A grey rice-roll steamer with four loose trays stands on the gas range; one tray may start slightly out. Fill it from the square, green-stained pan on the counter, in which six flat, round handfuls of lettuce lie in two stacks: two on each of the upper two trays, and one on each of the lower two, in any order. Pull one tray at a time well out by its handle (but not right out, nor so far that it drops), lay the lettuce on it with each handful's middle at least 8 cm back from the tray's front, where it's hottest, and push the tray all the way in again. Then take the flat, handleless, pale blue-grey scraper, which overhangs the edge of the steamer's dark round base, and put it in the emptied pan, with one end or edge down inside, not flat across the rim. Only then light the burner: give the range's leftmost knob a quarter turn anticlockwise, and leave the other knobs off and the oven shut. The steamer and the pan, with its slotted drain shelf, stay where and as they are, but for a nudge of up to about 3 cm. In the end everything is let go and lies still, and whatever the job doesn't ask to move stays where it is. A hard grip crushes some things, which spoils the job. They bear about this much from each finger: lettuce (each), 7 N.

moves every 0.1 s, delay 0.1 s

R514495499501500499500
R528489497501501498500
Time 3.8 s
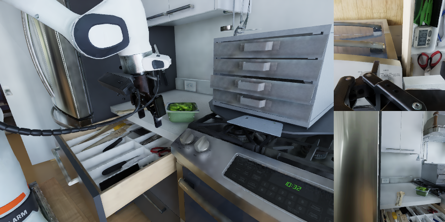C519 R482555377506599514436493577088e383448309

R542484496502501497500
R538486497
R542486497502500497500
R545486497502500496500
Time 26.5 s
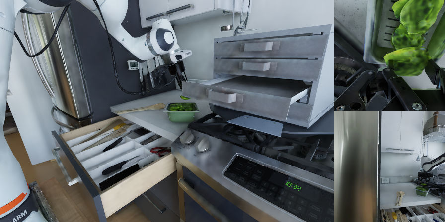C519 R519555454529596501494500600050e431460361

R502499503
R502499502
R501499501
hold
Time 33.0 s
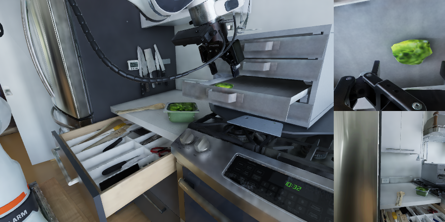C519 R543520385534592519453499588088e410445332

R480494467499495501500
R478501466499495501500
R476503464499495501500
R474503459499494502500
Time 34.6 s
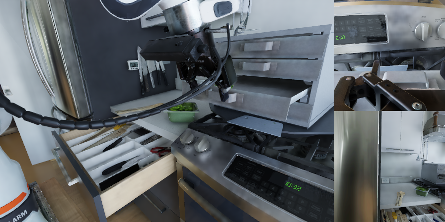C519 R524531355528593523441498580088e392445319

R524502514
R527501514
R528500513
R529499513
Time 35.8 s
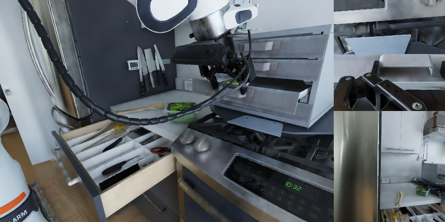C519 R544532372537588530440498580088e408445328

R548499527506500488500
R548499527506500488500
R546499526506500488500
R543499525505500489500
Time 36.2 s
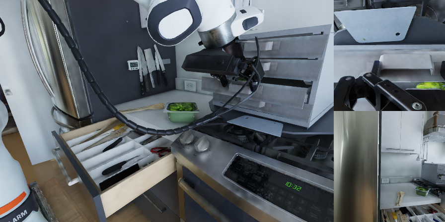C519 R554531379547580538440497580088e415446332

R538499522504500491500
R533499518502500494500
R528499515500500496500
R525499514
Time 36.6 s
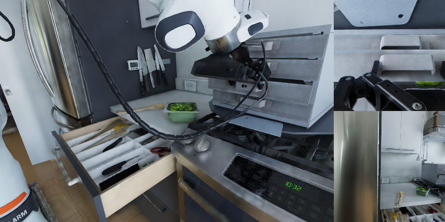C519 R561531383552575541440498580088e420448336

R523500513
R521500513
R521500513
R521501514
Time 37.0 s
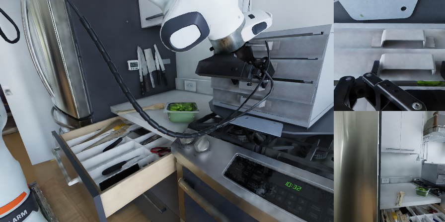C519 R564531384552575540440499580088e422449338

R521501514
R520501514
R518501513
R515501511
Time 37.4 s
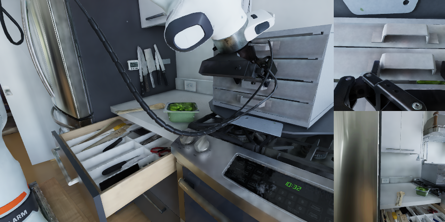C519 R567531386553575540439500580088e424449339

R513501510
R512501509
R512501509
R512501509
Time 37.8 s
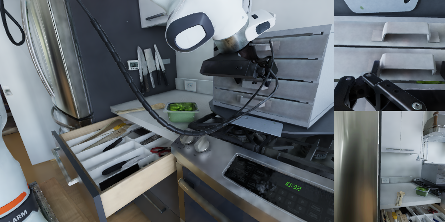C519 R567531386553575540440500580088e424450340

R512501509
R511501509
R511501509
R499501500
R487501491
R475502482
R473501480
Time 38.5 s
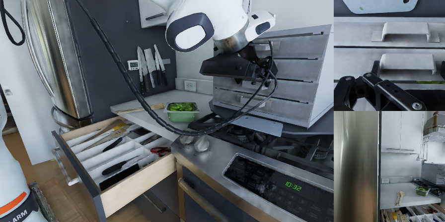C519 R566531385553575540441499580088e423449339

R471482480497499503500
R472462481494499507500
R478446487492499511500
R484437491492500513500
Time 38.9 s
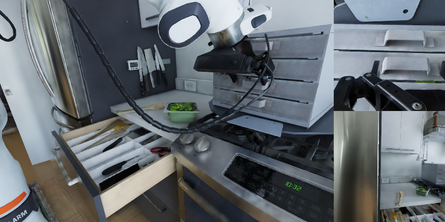C519 R561527382550578537440501580088e419447335

R492434494492501513500
R499437495490502513500
R508459499492502510500
R515480501494502506500
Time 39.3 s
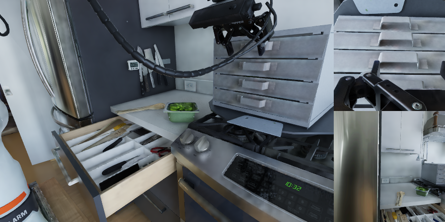C519 R556504382539586533439498579088e415446332

R520499503495502504500
R521509502495503503500
R519510501496503503500
R516506501496502502500
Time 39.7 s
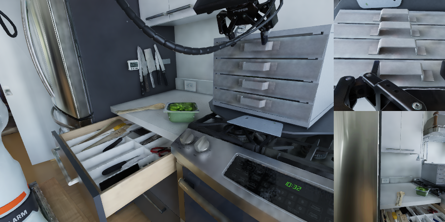C519 R560502384538587532439498579088e418447334

R514503501497502502500
R515501503497501501500
R516501503497501500500
R516501503497501500500
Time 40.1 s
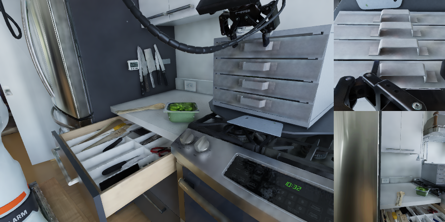C519 R560503384536588531439497579088e420448335

R516501503498501499500
R516501503498501499500
R516501504498502498500
R516501504498502498500
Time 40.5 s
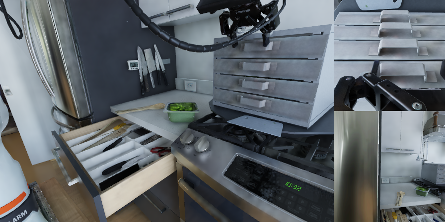C519 R560503384536588530439497579088e420448335

R516501503498501498500
R516501503498501498500
R516501503498501498500
R512502497498501498500
R509502491498501498500
R508503490498501498500
R509503491498501498500
R509504495
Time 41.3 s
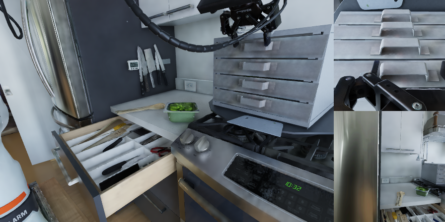C519 R561503383536588530440497580088e420448335

R510504499
R512504501
R514503503
R515502504
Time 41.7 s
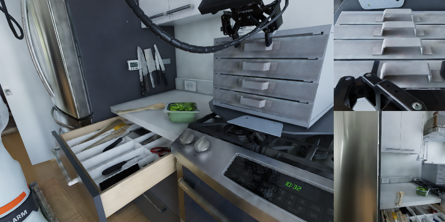C519 R562503383537588530440498580088e421448336

R515502505
R515502506
R512501505
R510501504
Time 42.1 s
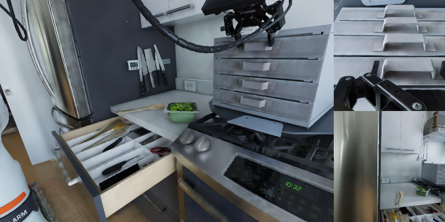C519 R565503384537588529440499580088e423449337

R507501502
R506501501
R505501501
R505501501
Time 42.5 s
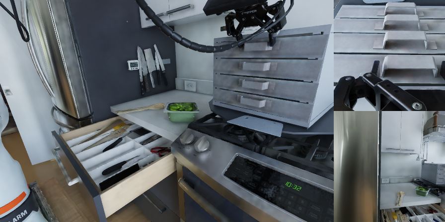C519 R566503385538588529440499580088e424449338

R504502500
R503502500
R502501499
hold
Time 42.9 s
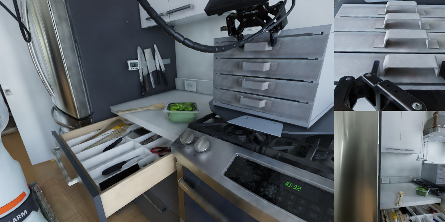C519 R566504385538588529440499580088e425450338

hold
hold
R498500499
R495499499
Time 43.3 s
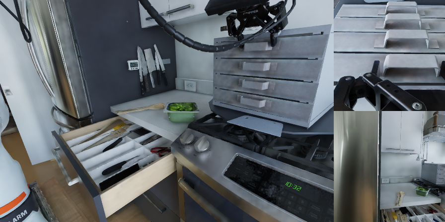C519 R566503385537588529440499580088e425450338

R493499498
R493499498
R493499498
R493499498
R493499498
R493499498
R493499498
R493500498
R494500498
R496501498
hold
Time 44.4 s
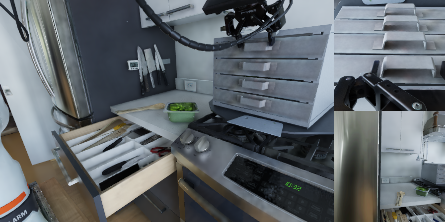C519 R565503384537588529440499580088e424449337

hold
R502501501
R502500501
R502500501
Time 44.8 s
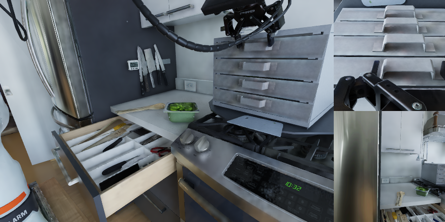C519 R564503384537588529440499580088e423449337

R502500501
R502500501
hold
hold
R502500500
R502500500
R502500499
R502500499
R502500500
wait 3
R502500500499500500472
R502500500499500500472
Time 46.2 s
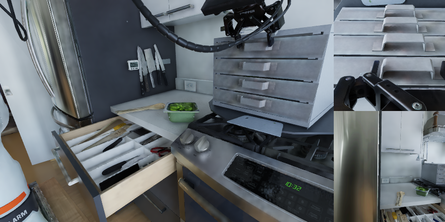C519 R564504384537588529440499580085e423449337

R501499500500500500475
R500499501500500501484
R488499492500500501485
R476499483500500501485
R468499477
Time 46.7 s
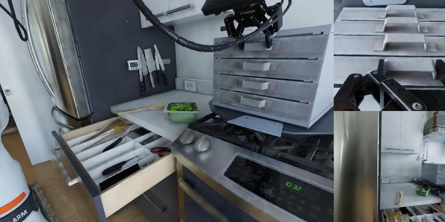C519 R564503384538588528440500580075e422449337

R457500469
R449500465
R447500464
R445500463
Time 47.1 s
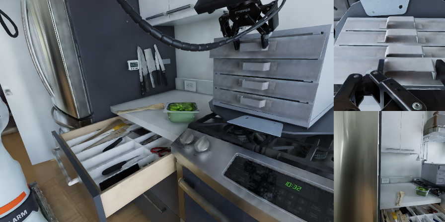C519 R558503378537589527441500580075e416447333

R446500464
R449500466
R459499474
R463499478
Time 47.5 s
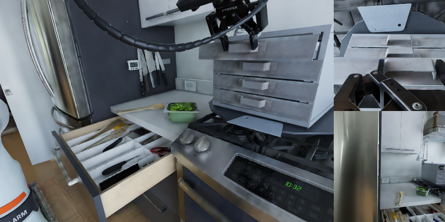C519 R547503370536589527441500580075e406445326

R467500481
R470499483
R472499485
R475499486
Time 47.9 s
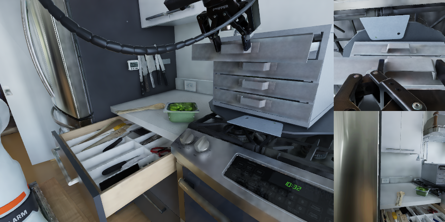C519 R540503365536589527441500580075e399444322

R477499488
R478499489
R479498490
R479498490
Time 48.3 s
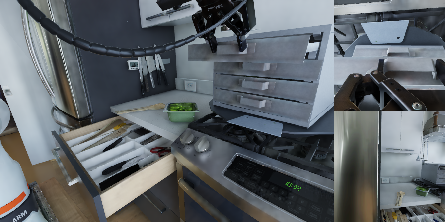C519 R537504362536589527441500581075e396445320

R481498491
R483498492
R485498494
R487498495
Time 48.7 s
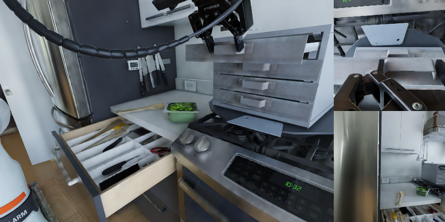C519 R535504361536589527441500581075e394445319

R488499496
R488499496
R489499496
R491499498
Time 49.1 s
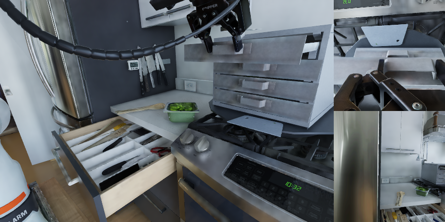C519 R534503361537589527441499581075e392445318

R495499500
R498499501
R501499502
R503500502
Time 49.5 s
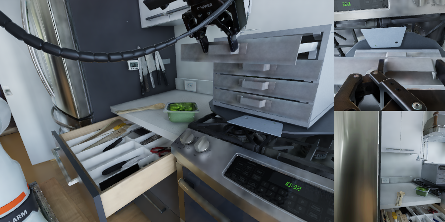C519 R531503360537589528441499581075e389445317

R503500502
R503500502
R503500502
R503500502
R503500502
R503500502
R503500502
R503500502
R502500502
R502499501
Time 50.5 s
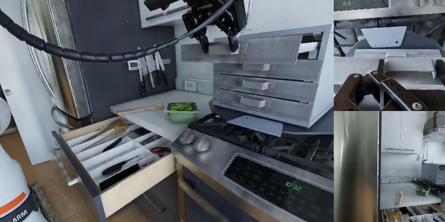C519 R532503360537589528440500580075e390445317

R502499501
R502498501
R501498501
hold
hold
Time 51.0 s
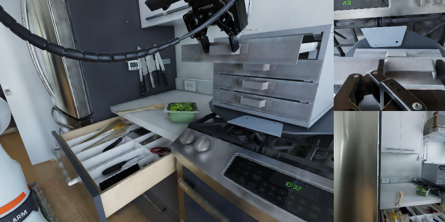C519 R532503360537589528440500580075e390445317

hold
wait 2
R499500500500500500514
R499500500500500500513
R486500491500500500513
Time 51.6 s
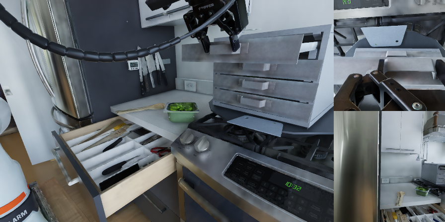C519 R533503360537588528440500580082e390445317

R474502481500500500506
R467505476
R461510489498501503500
R458513505496501506500
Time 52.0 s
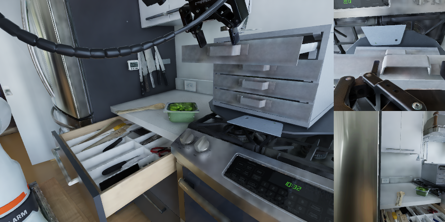C519 R528501358538588529440499580088e386446316

R457517520494502507500
R467516518494503506500
R469517518494505506500
R469518518494506507500
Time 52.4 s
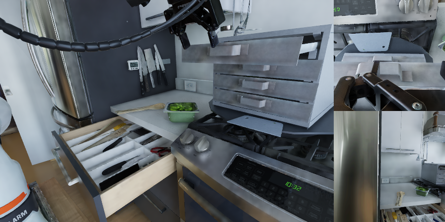C519 R519502367533590527439499579088e382447316

R465518521493506507500
R471516513494505506500
R471515514494506505500
R470515515494506505500
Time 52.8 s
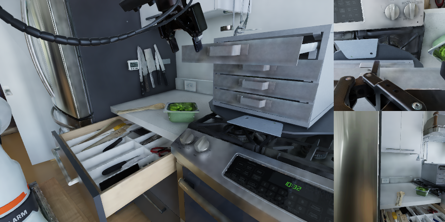C519 R512504377528593523440498580088e381447317

R467515520494507506500
R472514514494506505500
R474514516495507504500
R474515518495507504500
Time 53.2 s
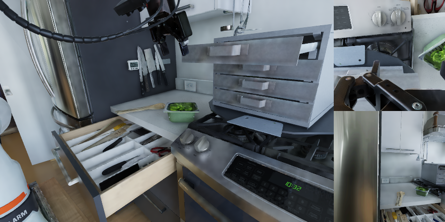C519 R504506386524595520443498582088e381447319

R473516522494508505500
R478515515494507504500
R483518518495508503500
R487521521495509503500
